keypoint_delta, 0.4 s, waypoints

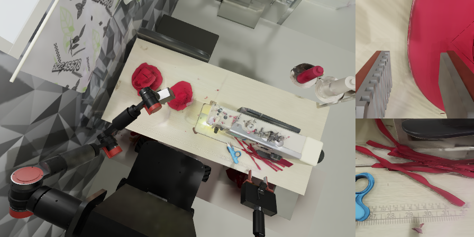R 386 905 -160, 30 63 72, 92 1 -39, 70. L -65 1001 228, 23 97 8, 90 -24 36, 25. Camera 1044, 0 99 13, 100 0 0

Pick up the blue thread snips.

R500500500 L495420496531490514472507491
